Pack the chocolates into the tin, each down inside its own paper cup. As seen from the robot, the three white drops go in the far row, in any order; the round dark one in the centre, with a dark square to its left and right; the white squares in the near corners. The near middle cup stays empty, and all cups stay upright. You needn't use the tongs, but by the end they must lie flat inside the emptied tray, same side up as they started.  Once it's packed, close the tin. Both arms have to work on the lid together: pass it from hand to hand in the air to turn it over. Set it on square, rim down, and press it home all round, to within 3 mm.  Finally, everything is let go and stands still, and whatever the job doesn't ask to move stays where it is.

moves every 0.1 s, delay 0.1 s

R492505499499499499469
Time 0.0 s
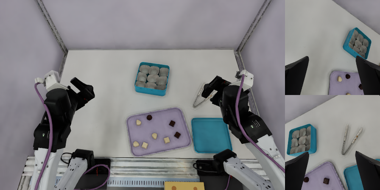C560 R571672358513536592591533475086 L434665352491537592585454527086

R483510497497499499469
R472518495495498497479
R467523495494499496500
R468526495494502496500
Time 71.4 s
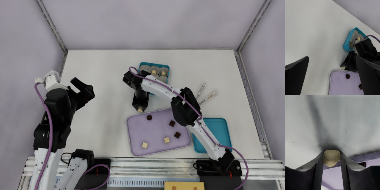C560 R491742368501600504598499482029 L434665352491537592585454527086

R500494502
R500493502
R500493503
R500494503
R500485502502500501490
R500476502503500502490
R500455504505500505490
R499434506507500507490
R500429516511496508490
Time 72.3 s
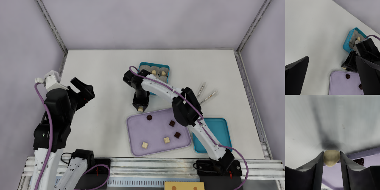C560 R492738368501600505598500482029 L434665352491537592585454527086

R499432526515493508490
R503449536519489505490
R506464542521486502490
R505478533516489500490
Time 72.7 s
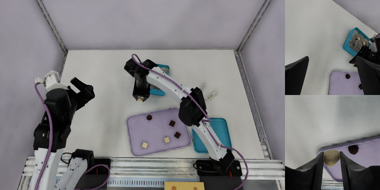C560 R492722375493598517599509487029 L434665352491537592585454527086

R501478540519487502490
R498475546522486503490
R495477540520489504490
R496476546522488504490
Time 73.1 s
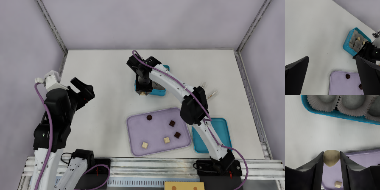C560 R495720383492596527600508500029 L434665352491537592585454527086

R497475549524487505490
R496479540520488504490
R497480545522488504490
R495480550524486505490
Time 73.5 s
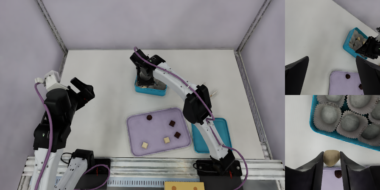C560 R496718393488591539599509512029 L434665352491537592585454527086

R495482555527484505490
R495480560529483506490
R493478564531482508490
R490476565531481509490
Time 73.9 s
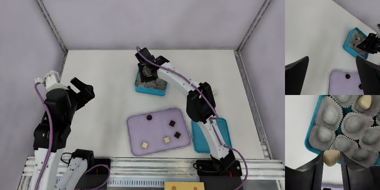C560 R499721405482584551596506526029 L434665352491537592585454527086

R487475563532480510490
R485473558531481510490
R483475545526484509490
R481477538523485509490
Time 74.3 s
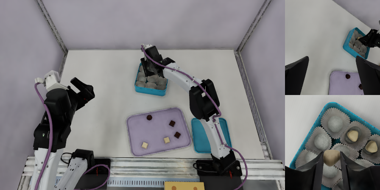C560 R501722420471572563592502540029 L434665352491537592585454527086

R480480534520487509490
R482487530517488508490
R482494524513491506490
R483502519509493505490
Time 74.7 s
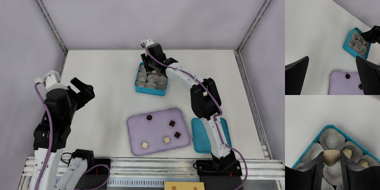C560 R500717428462560570588500548029 L434665352491537592585454527086

R485509517506495503490
R486510516504496503490
R486504516505496504490
R485497517506497505490
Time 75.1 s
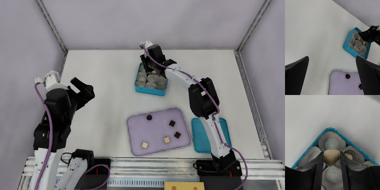C560 R499722429461560570587498550029 L434665352491537592585454527086

R485494517506497505490
R485491516507497505490
R486492514506497505490
R488494511505497505490
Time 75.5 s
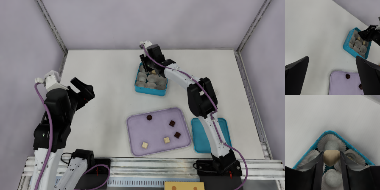C560 R498722431460559570586498550029 L434665352491537592585454527086

R488493511505497505490
R488493511505497505490
R488493511505497505490
R488493511505497505490
R488493511505497505490
R488493511506497505490
R488493511506497505490
R489494510505498504490
R490494509504498503490
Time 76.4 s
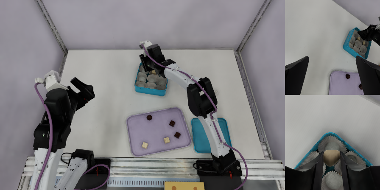C560 R497722432459558570586499551029 L434665352491537592585454527086

R491494508504498503490
R492495507504498503490
R492495506503498503490
R492496506503498503490
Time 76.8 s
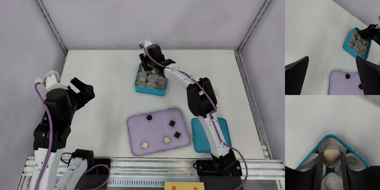C560 R497722432458557571586499551029 L434665352491537592585454527086

R492495506503498503490
R493495506503498503490
R492495506503498503490
R493496506503499503490
R493496506503499502490
R493495506504499502490
R493495506503499502490
R493495506503499503490
R493496506503498503490
R493495506503498503490
R493496506503499502490
R493496506503499502490
R493495506503499502490
R493496506503499503490
R493496506503498503490
R493502506503498503490
R494508507503499502490
R494514507503499502490
R494520506503499502490
R495523505502499502490
R496520504
